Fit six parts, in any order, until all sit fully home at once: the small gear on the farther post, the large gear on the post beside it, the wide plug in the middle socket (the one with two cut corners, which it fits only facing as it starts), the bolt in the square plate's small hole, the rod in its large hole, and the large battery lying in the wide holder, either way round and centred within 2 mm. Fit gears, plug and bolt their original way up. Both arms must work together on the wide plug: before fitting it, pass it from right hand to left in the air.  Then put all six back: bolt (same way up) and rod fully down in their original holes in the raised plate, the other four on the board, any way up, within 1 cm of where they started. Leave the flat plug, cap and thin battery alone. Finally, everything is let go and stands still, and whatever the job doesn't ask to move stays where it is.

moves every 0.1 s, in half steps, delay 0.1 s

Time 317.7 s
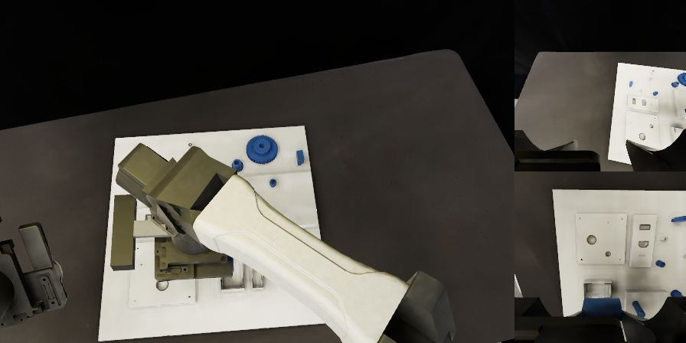C563 R488665299488599500489498599056 L426639287479570568597505526074

R571478492498496494500
R568468494502496499500
R564466495504494502500
R559472496505494504500
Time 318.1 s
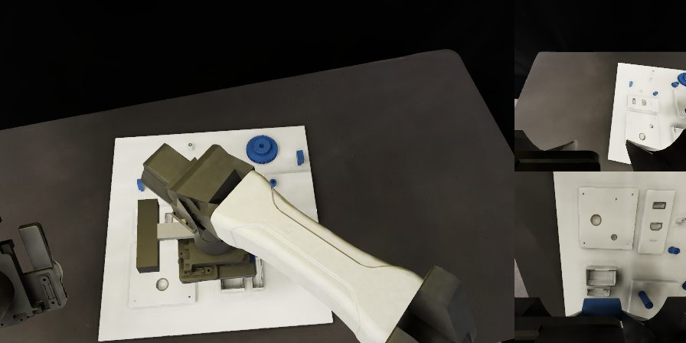C563 R499666299494600496487503599056 L426639287479570568597505526074

R554480500508494504500
R551486502508492504500
R551488505509492506500
R548496504509494506500
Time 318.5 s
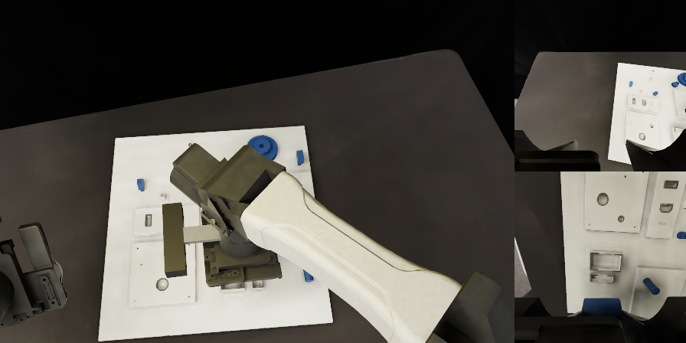C563 R507667298495600495483504599056 L426639287479570568597505526074

R546502506508496507500
R531516505508496507500
R516528505508498507500
R505518504509498508500
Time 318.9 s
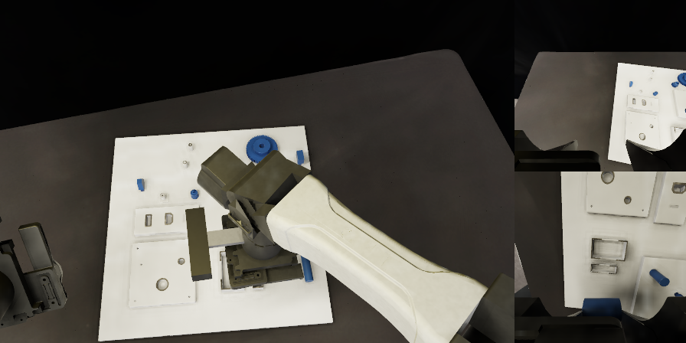C563 R513671299496600495482504598056 L426639287479570568597505526074

R500518503509500508500
R498514504509500508500
R500516503509502508500
R500510500508502507500
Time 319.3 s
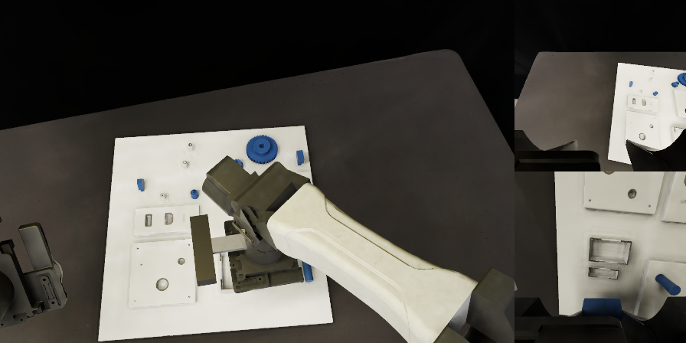C563 R513677299495600496481503598056 L426639287479570568597505526074

R502508499506502505500
R502504499506502505500
R504506499505502504500
R505508496505502504500
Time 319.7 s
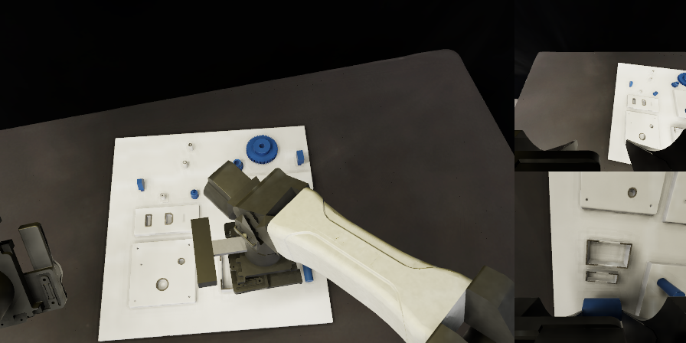C563 R512680299493600497481502598056 L426639287479570568597505526074

R506510495
R506512495
R508504497
R506498498
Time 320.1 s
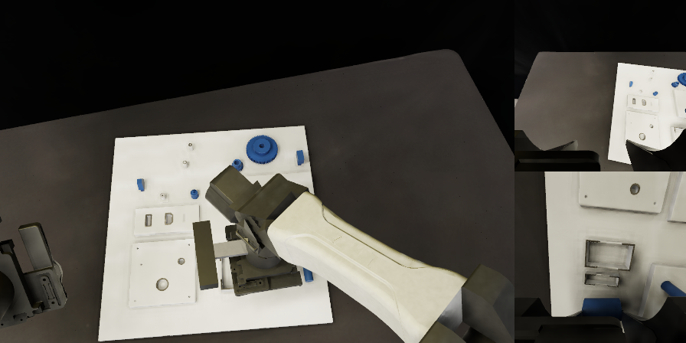C563 R513682299493600497481501598056 L426639287479570568597505526074

R508496497
R508496494
R510496493
R508492494
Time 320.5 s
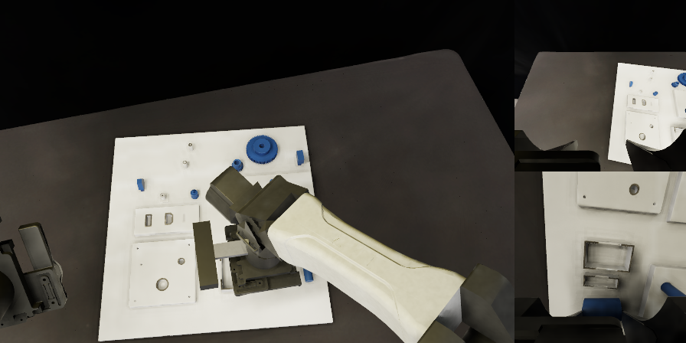C563 R512683300492600498481500598056 L426639287479570568597505526074

R506492495
R505492496
R502492499
R502494499
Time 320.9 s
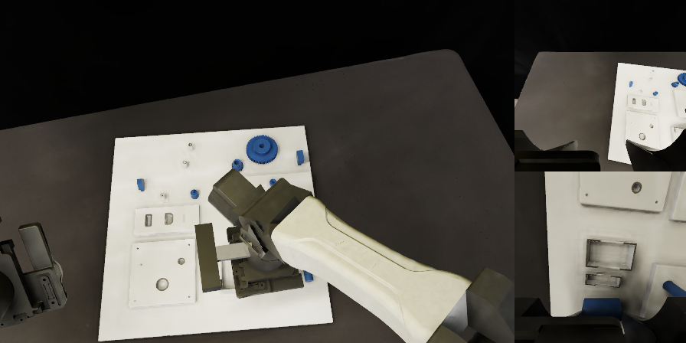C563 R513683299492600499481500598056 L426639287479570568597505526074

R500496500
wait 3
R502504499
R502506499
R502506499499500498519
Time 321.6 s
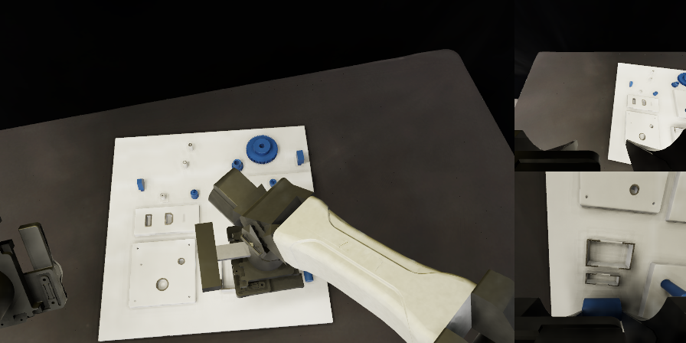C563 R513682299491600499481499598056 L426639287479570568597505526074

R500506500499500498519
R500504500500500500513
R500506500
R500506500
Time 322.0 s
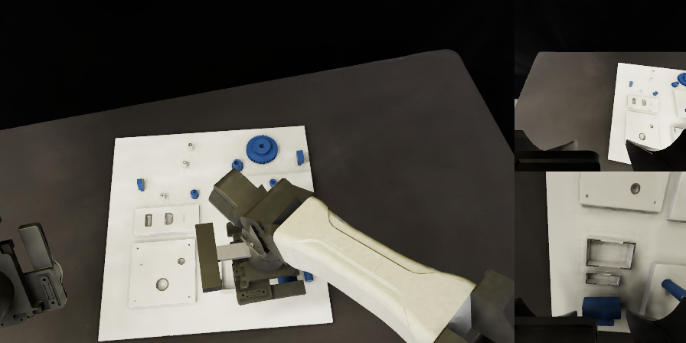C563 R513682299492600499481500598075 L426639287479570568597505526074

R498504501
R498502501
R497480502
R497458502
R502440503
R506426505
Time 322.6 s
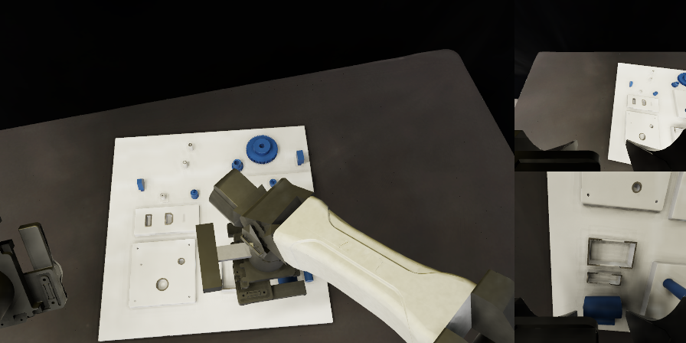C563 R513681299492600498481500598074 L426639287479570568597505526074

R518430507502506503500
R529438506501510504500
R535448507504524509500
R532452509506534515500
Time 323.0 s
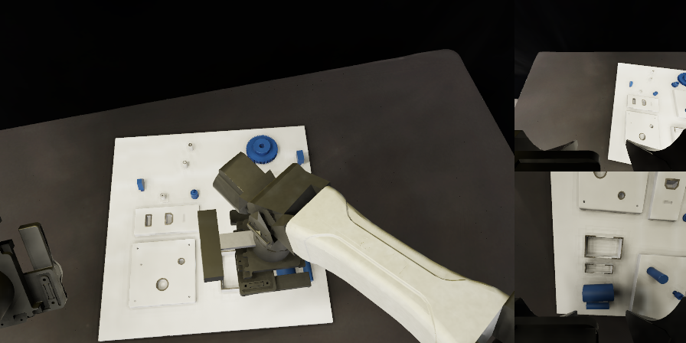C563 R516672301489599502486497599074 L426639287479570568597505526074

R530456507510540520500
R529464509511544522500
R527468513512546526500
R523466518513546528500
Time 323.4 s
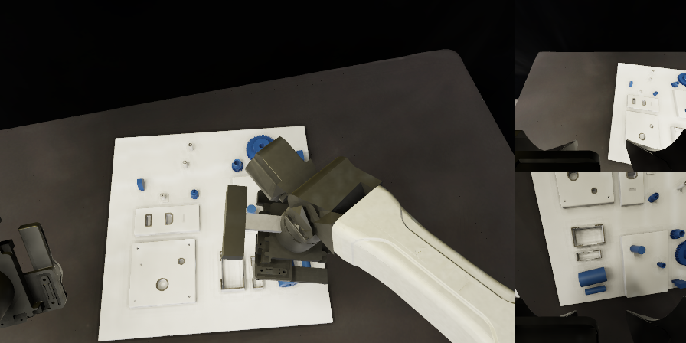C563 R521666302483598510505491599074 L426639287479570568597505526074

R523464521513546528500
R522460523514546529500
R522460523514546529500
R525462521514546529500
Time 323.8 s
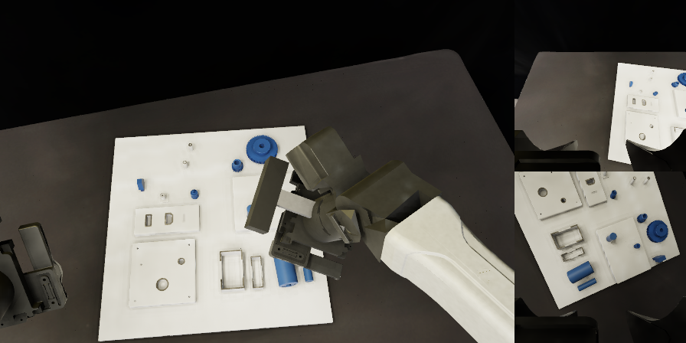C563 R526661305476594523531485594074 L426639287479570568597505526074

R525462521513546528500
R525462521513544528500
R527462523513544528500
R528464521513544528500
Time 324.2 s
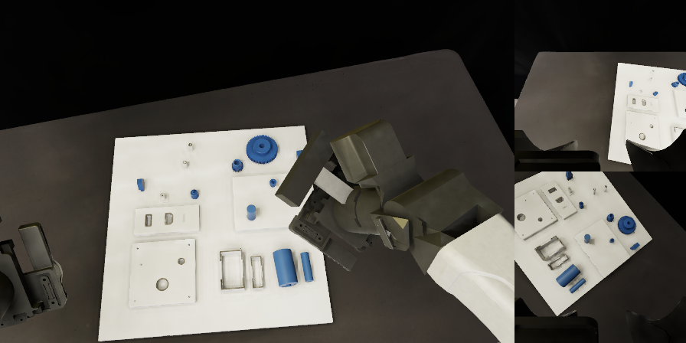C563 R532655308472589537554484582074 L426639287479570568597505526074

R528462521513546528500
R529462523515546526500
R531462525515546526500
R535462524515546526500
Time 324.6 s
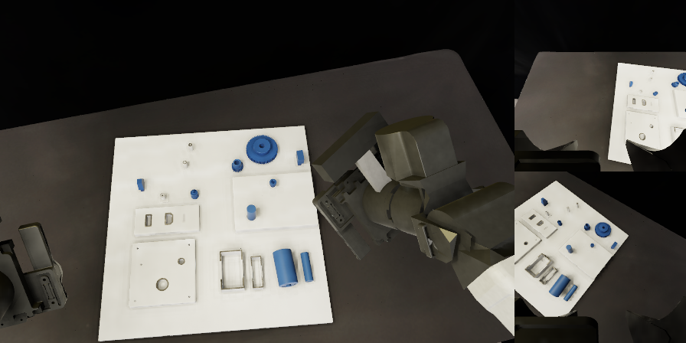C563 R536649310470582549574487566074 L426639287479570568597505526074

R536462525515548526500
R539462526515548524500
R539462526515548524500
R542462526515550524500
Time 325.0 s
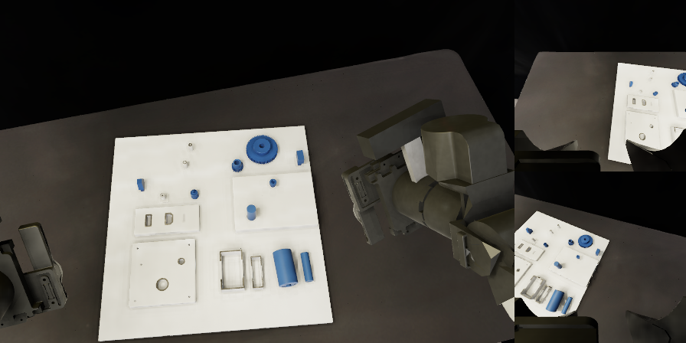C563 R541643314473574562588494546074 L426639287479570568597505526074

R530474520512536516500
R518486514506522508500
R507496510502512503500
R506502508500508500500
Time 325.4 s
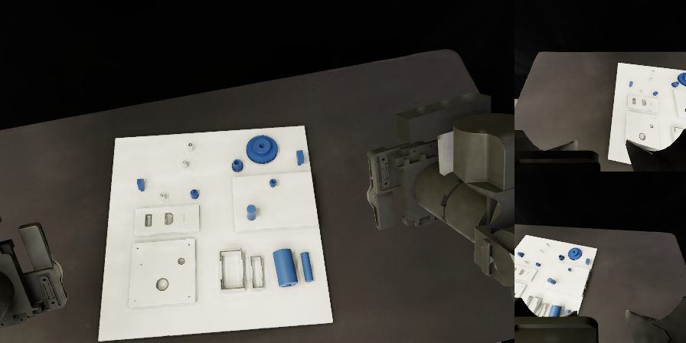C563 R545639316477568569595500531074 L426639287479570568597505526074

R506502508
R506502508
R505502506
R504502505
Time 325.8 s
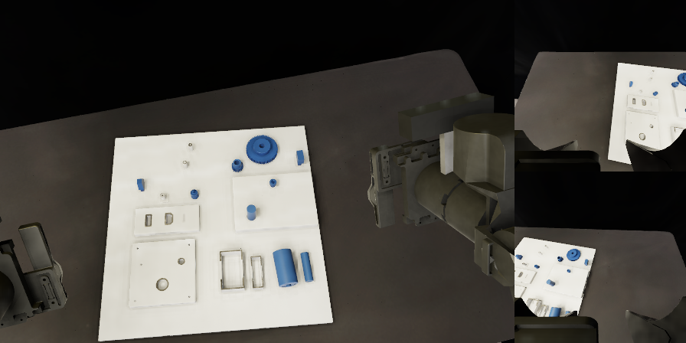C563 R545639317479568570596500529074 L426639287479570568597505526074

R501504504
R500504503
R500504503
R498504501
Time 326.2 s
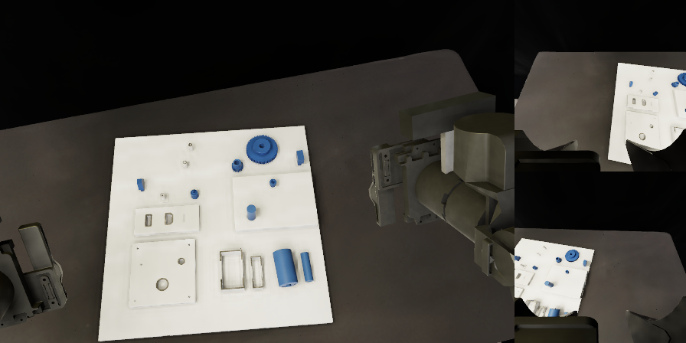C563 R546638317480568571596499528074 L426639287479570568597505526074

R498504501
hold
hold
hold
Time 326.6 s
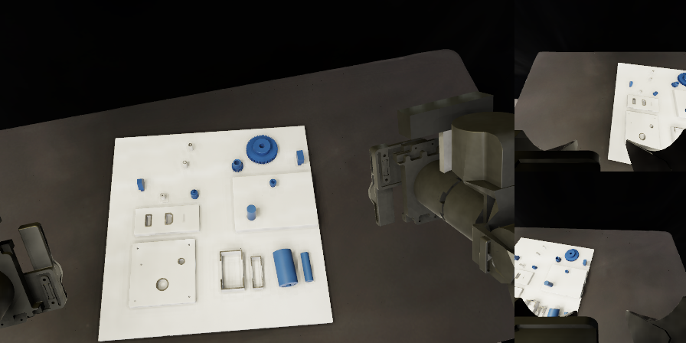C563 R546639317480568570596499528074 L426639287479570568597505526074

hold
hold
hold
hold
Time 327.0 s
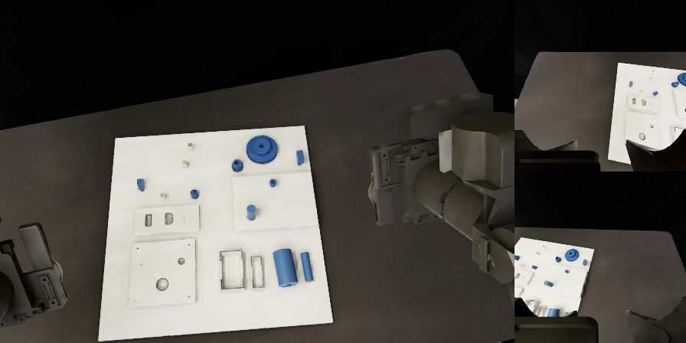C563 R546639317480568570596499528074 L426639287479570568597505526074

hold
hold
hold
hold
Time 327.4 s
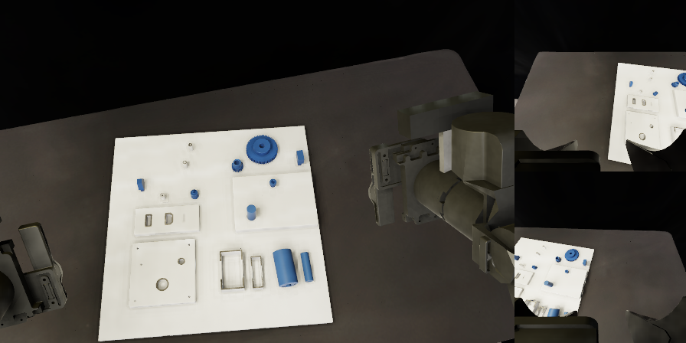C563 R546639317480568570596499528074 L426639287479570568597505526074

hold
hold
hold
hold
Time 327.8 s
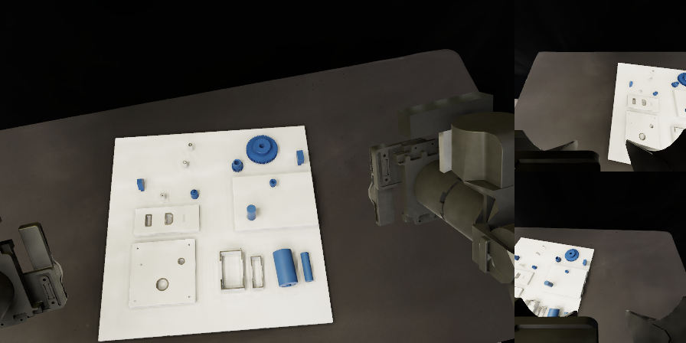C563 R546639317480568570596499528074 L426639287479570568597505526074

done
